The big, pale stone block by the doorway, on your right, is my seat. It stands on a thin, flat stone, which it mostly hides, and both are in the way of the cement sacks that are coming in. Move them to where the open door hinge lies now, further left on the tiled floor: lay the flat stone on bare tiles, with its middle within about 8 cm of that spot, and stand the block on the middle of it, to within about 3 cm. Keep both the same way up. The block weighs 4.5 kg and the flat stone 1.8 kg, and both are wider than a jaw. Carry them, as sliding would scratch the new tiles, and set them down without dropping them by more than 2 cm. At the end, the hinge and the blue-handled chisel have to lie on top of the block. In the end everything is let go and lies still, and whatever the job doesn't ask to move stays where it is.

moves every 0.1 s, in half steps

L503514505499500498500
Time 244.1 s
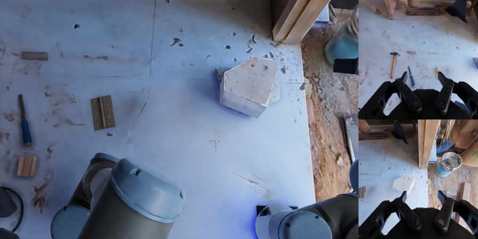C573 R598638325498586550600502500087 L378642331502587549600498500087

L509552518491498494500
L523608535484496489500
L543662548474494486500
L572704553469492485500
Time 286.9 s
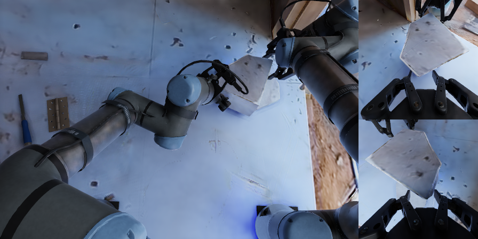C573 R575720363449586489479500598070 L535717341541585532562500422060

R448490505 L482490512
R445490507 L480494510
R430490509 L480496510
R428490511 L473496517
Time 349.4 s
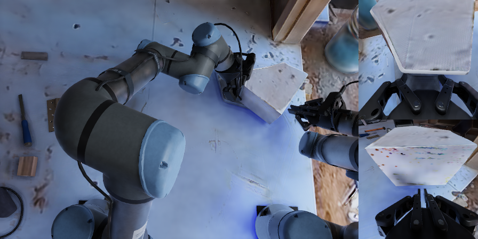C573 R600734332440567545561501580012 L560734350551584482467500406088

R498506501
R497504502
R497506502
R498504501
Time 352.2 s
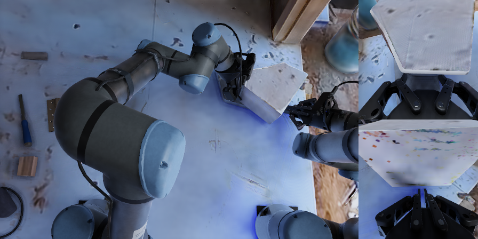C573 R597740334440567545561501580012 L560734350551584482467500406088

R497500502
R497500502
R497500502
R495500503
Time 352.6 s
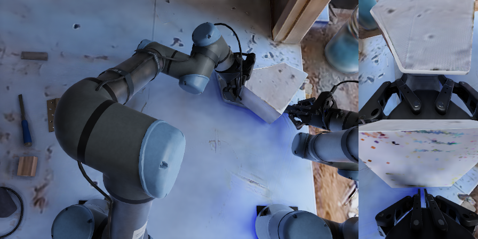C573 R596740334440567545561501580012 L560734350551584482467500406088

R495500503
R496500505
R498500504
R498500504
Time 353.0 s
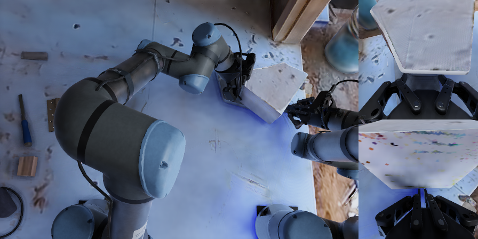C573 R596740335440567545561501580012 L560734350551584482467500406088

R497500502
R495500503
R497500502
R497500502
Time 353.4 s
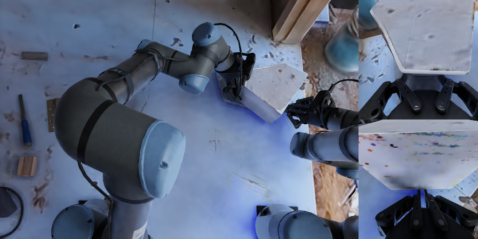C573 R595740335440567545561501580012 L560734350551584482467500406088

R497500502
R497500502
R497500502
R500500500
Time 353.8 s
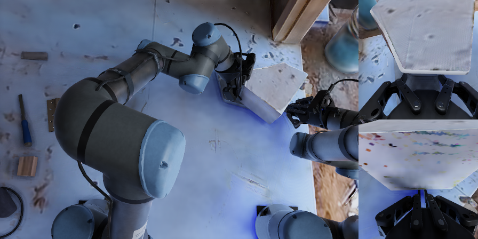C573 R595740335441567545561501579012 L560734350551584482467500406088

hold
hold
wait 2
R500498500 L502498499499502498500
R498498501 L502498496
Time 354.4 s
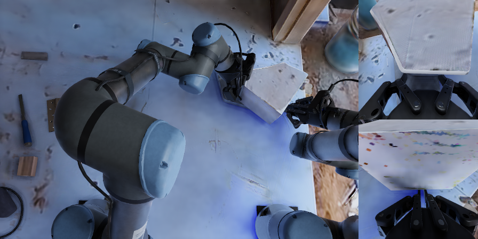C573 R595740335440567545561501580012 L560734350551584482467500406088

R498496501 L502498496
R498496504 L505498497
R498494504 L505498497
R498494504503498501500 L505496497
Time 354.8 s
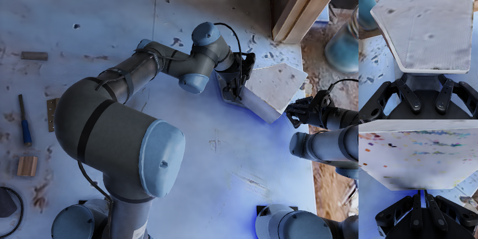C573 R595740335441567544561501579012 L560734350551584482466500406087

R498492504 L507496496
R496490505 L507496496
R496492505 L505496497
R496492505 L505496497
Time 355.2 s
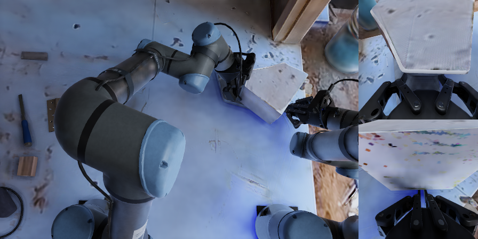C573 R595740335440567544560501580012 L560734350551584481466500406088

R496492505 L505496497
R496492505 L505496497
R496490505 L505496497
R496492505 L505496497
R496492505 L505496497
R496492505 L505496497
R496492505 L505496497
R496492505 L505496497
R496492505 L505496497
R496492505 L505496497
R496490505 L507494496
R494492506 L509492496501502497500
R493492507 L509490496
R493492507 L509488496
R492488505 L510484493
R493484504 L510482493
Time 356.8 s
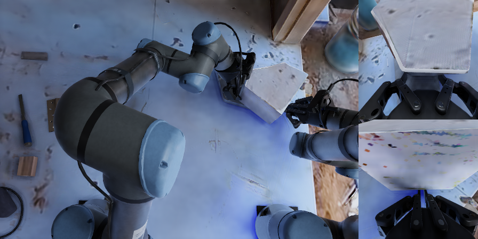C573 R594740335441567544561501580012 L560733350551584481466500406088

R493480504 L510478493
R496476505 L511476495
R496478505 L509476496
R494480506 L509480496
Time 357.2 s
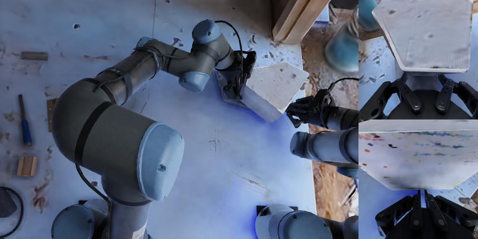C573 R594738335441567544560501580012 L560731350551584481466500406088

R494484506 L509484496
R494486509 L509486496
R493486507 L508486495
R493486507 L508486495
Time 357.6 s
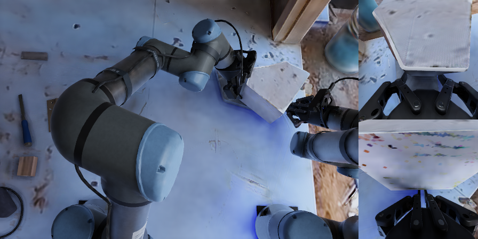C573 R594738335441567544561501580012 L560731350551584481466500406088

R494484506507498503500 L510486493
R496484505 L510488493
R496482505 L510488493
R496484505 L512486492
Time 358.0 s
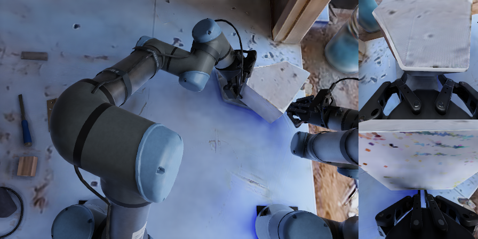C573 R594737335440567545560501580012 L560730350551584481466500406088

R498486504 L512486492
R498488504 L513486491
R498488501 L515486490
R500486500503500501500 L516486487
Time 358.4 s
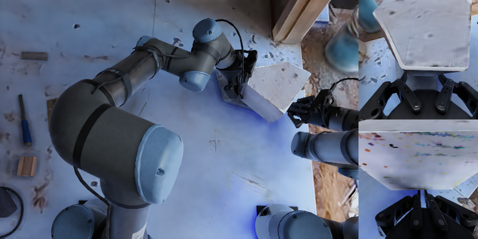C573 R595737335440567545560501580012 L560729350551584481466500406088

R504486495 L519488485
R506486494 L521488484501504497500
R508488490504500502500 L524490482
R508488490 L523490480
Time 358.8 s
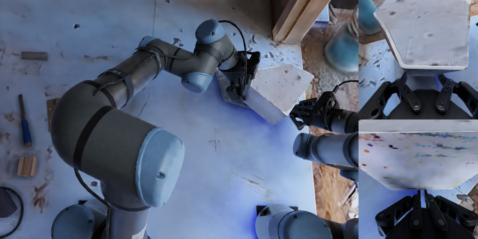C573 R597737333441567545561501579012 L562729348551584481465500406088

R504490495 L521492484
R503490498503500501500 L521492484
R504490495 L521492484501504497500
R510490489503502501500 L526490478
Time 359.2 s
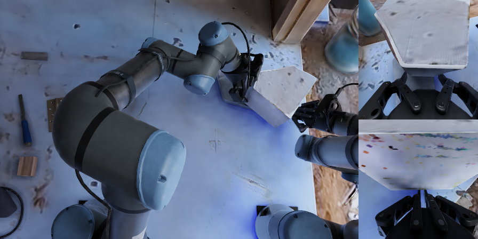C573 R598737330441567545562502579012 L564729346551584481465500406088

R510488489 L525492477501506497500
R511488491 L525492477
R511488491506500501500 L525492479
R511488491 L526492478
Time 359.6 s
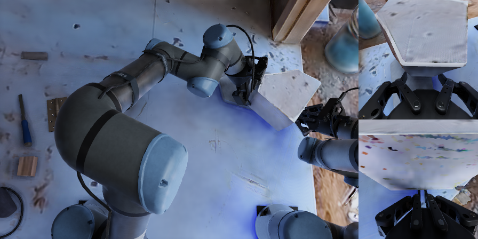C573 R601737327442567546563502578012 L567728343551584480463500407088

R511488491 L526494478
R509488492506502501500 L525494479501504497500
R502488496 L518494484
R502488496 L518494484
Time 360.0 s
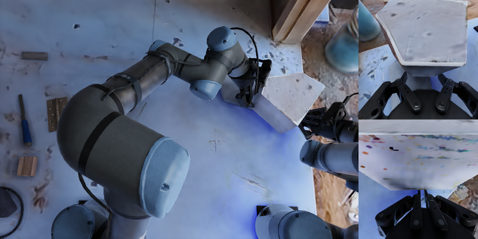C573 R603737325443567547564501577012 L569728341551584480462501407088

R506488494 L521494481
R511490488 L525494477499504498500
R512488490504500502500 L525494477
R509490492 L524494478
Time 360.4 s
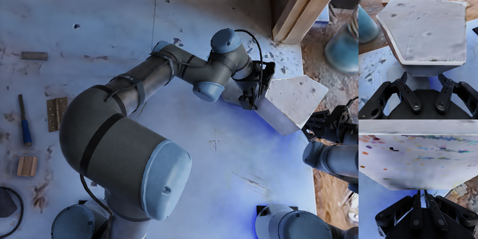C573 R606738322443567547564501576012 L572728339551584479461500408088

R509490492504502502500 L524494478501504497500
R506490491 L524494478
R510488489 L524494478
R511488491504500500500 L524494478
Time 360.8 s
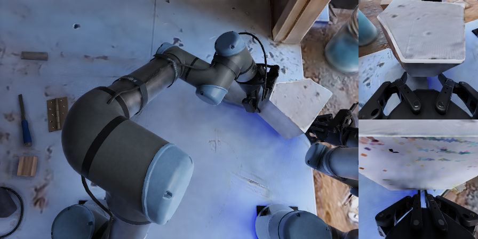C573 R608738320443567548565501576012 L574728336551584479461501408088

R505488497 L520496483
R503490498 L518496484499504498500
R507490496504500502500 L520496483
R511488491 L524494478
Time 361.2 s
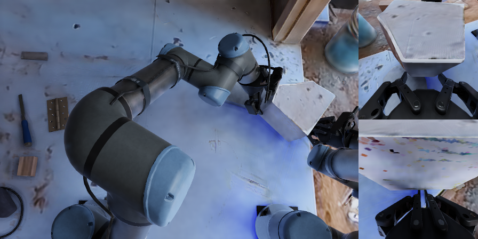C573 R610738317444567548566501575012 L577728334550584478460500409088

R511488491504502502500 L525494477499504498500
R510488493 L524492478
R509492492 L525494477
R509490492506500501500 L524494475501504497500
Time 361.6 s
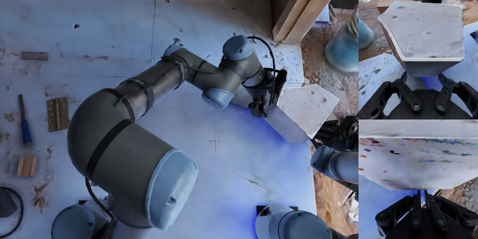C573 R612738315444567549567502574012 L579727332550583477459500409088

R511488491 L525494477
R511486491506502501500 L524494478
R506488498 L519496481
R504488500 L518494484499504498500
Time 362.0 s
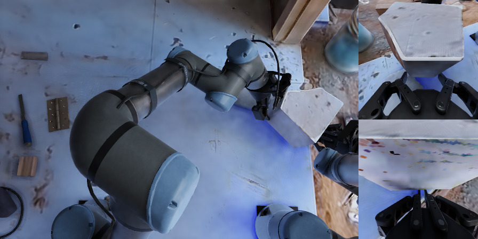C573 R614739312445567550568501573012 L582727329550583477458500409088

R508490497 L520494483
R511490491503502501500 L523494476
R512490492 L523494476501504497500
R510490493 L524494478
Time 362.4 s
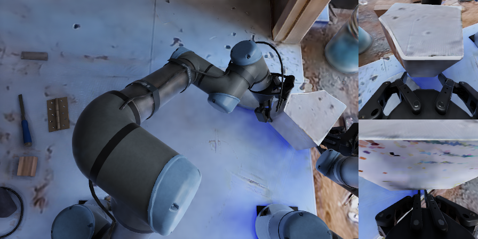C573 R616739310446567550569502572012 L584727327550583476457500410088

R510492493 L525494477
R510490493506502501500 L524496478500504500500
R512488492 L524494478
R512490492 L523494476
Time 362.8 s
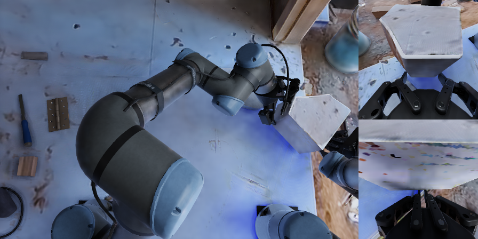C573 R619739307446567551570501572012 L587727325549584476455501410088

R504490500 L518496479
R506494501 L517498482
R506496501 L519500481499504498500
R506498498503502501500 L520500480
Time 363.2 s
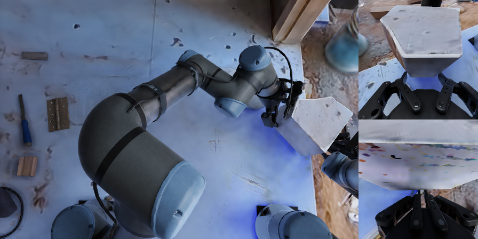C573 R620740305446567551570501571012 L589727323549584476455500411088

R502502503 L515504483
R500506504 L514512484
R498506508 L510512486
R495504515508502502500 L507512493
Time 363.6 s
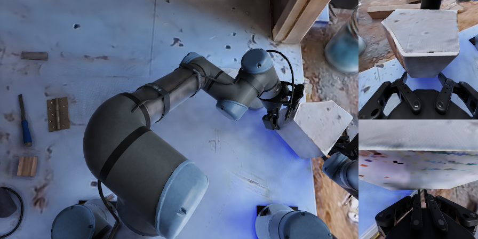C573 R622744303447569549570503571012 L590729321549584475454500411088

R492504522510500501500 L506510494
R493500526513500501500 L505512497
R490502528513502501500 L506514494
R500500500500500500500 L500500500
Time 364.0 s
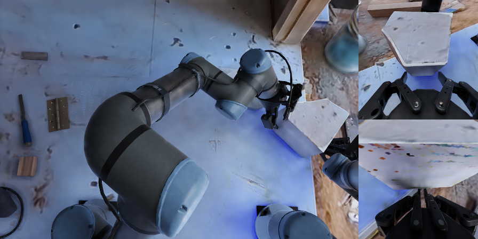C573 R623745302448569549570503571012 L590731322549584475454500411087

R500500500500500500500 L500500500500500500500
R497492509 L499490498
R506494501 L492490505
R506486501 L492480505
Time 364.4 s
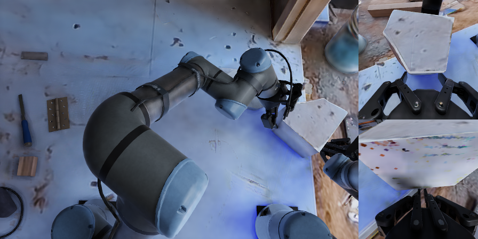C573 R623745301448570549571503571012 L589730322548584475455500411087

R504490500 L496486505
R507488500 L498488501
L501496502
hold
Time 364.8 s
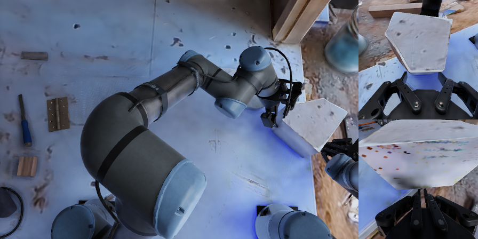C573 R624743301448569550571503571012 L589728323549584475454500411087

hold
hold
hold
R507492496500500500518 L493494504
R514484489500500500518 L488490508
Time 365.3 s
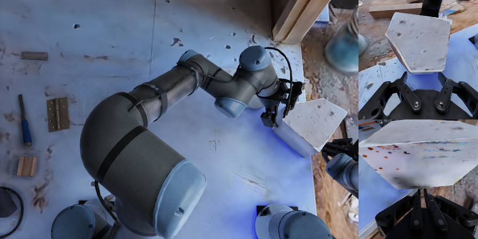C573 R624743301448569550571503571018 L588728323549584476455500411087

R518478484500500500518 L485488510
R517478482500500500505 L485488507
R515482486 L487490506
R514480489500498496500 L488490508499498503500
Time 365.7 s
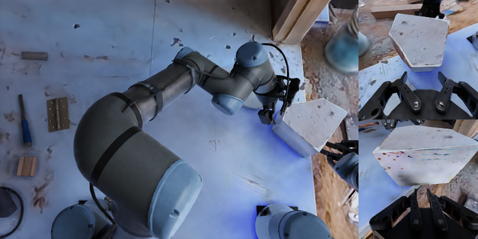C573 R627739298448569550570502571030 L586726325549584476455500411087

R512476490500496493500 L487490509498496504500
R511472488501494490500 L484488513497494507500
R513472487501494490500 L484486513497494507500
R513472487501496490500 L486486511497494507500
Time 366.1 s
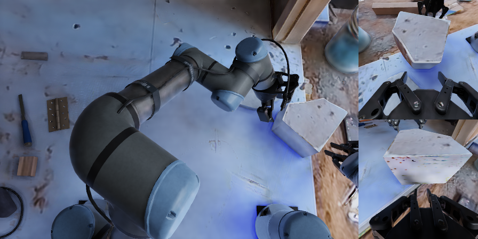C573 R629735296450572548568499573030 L584724326547585476457498410087

R511478491500496493500 L489490509499496506500
R506478494500496493500 L490490511497494507500
R504476495501494490500 L489488512497494507500
R504468495501494487500 L487484513495492508500
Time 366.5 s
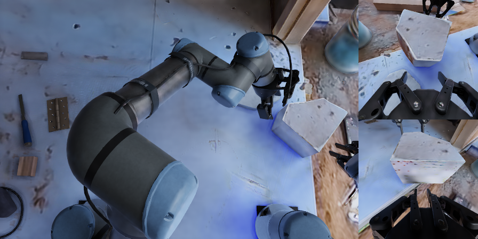C573 R631730294453575547566494575030 L582722328544587475461494408087

R506468494500494488500 L485486514497492507500
R506468494500494488500 L488486515497492509500
R504476495499496491500 L490490511497494507500
R499476498501494490500 L490488511497496507500
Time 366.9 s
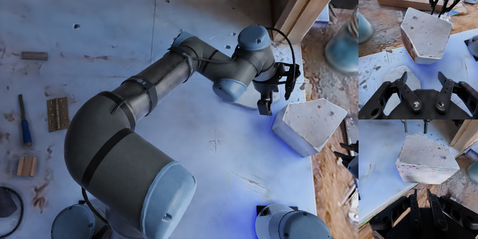C573 R632725293457578546563490577030 L580719330541588475465490407087

R497474499501494490500 L490490511497494507500
R497466499501494490500 L488486515497494507500
R497466499501494490500 L489486516497492507500
R497468502501494490500 L488486515497494507500
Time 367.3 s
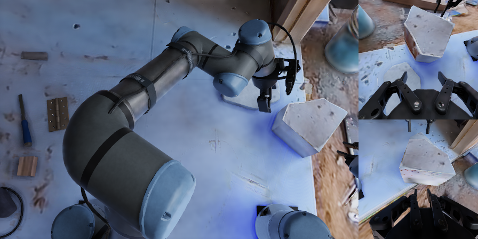C573 R631719293460580544559486579030 L578717333538589475469487406087

R497470502500494488500 L490486514498494508500
R495470503501494490500 L490486514497494507500
R492468503501494490500 L490488514497494507500
R491470504501494490500 L491488515495494508500
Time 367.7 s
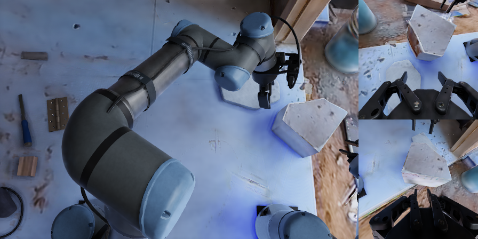C573 R630714294464582543555482581030 L576714335535590475473484405087

R491468504500494488500 L493488514497494509500
R492470505498494489500 L493490514495492508500
R492468505501494490500 L491492513497492507500
R495480503500498493500 L492496510498496504500
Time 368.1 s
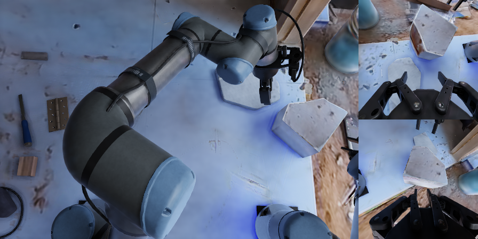C573 R629708294468585542551478583030 L575712337532591474478481404087

R493480504500498493500 L494496509499496506500
R490480507498496494500 L494494509497496507500
R485472507499494491500 L493492512495494508500
R485470507501494490500 L493492512495494508500
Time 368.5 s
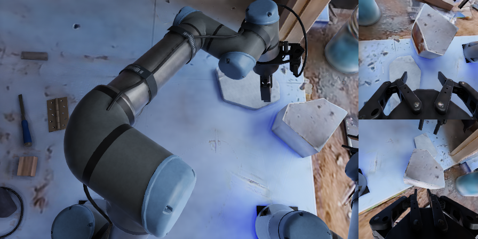C573 R627705295470586541549477584030 L574710339530592474481479404087

R485470507501494490500 L493494514495494508500
R487470509501494490500 L493492514498494508500
R492480505500496493500 L495496510499496506500
R490480507500496493500 L494496509499496506500
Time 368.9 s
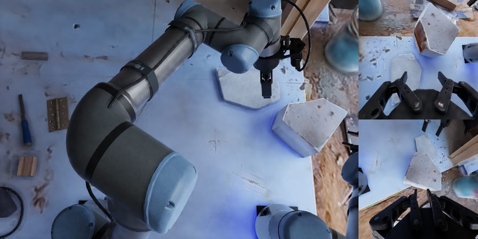C573 R625699296474588541544473586030 L573708341527593474486477404087

R488480508500496493500 L494494509496494505500
R483472511501494490500 L493492512495494508500
R482474509501496490500 L494494513497494507500
R482474509499496491500 L494494513497494507500
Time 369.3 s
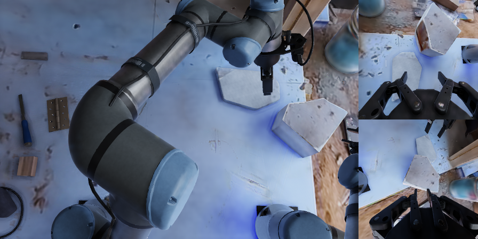C573 R622695298478589540540471587030 L572707343524593473490474404087

R482474509499496491500 L495494510497494507500
R490482507498496494500 L495496508496496505500
R488482508501496494500 L495496508498496504500
R487480509501496494500 L495496508498496504500
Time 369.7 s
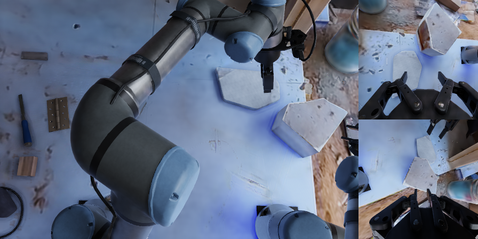C573 R620691299481590540537469588030 L571705344523593472494473404087

R482474512500496493500 L496494512497494507500
R482474512499496491500 L496494512497496507500
R482476512499496491500 L496494512497496507500
R480476510501494490500 L493494512497496507500
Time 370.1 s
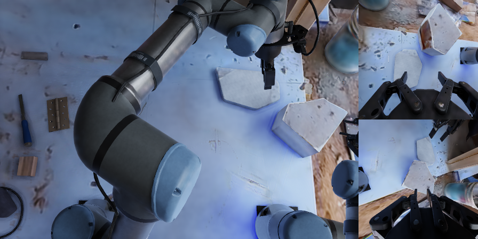C573 R617687301485591539533467589030 L570703346520594471497471404087

R485482507501496494500 L495496510498496504500
R484482508501496494500 L495496508498496504500
R483480511500498496500 L495496508498496504500
R478476514500496493500 L497494509497494507500
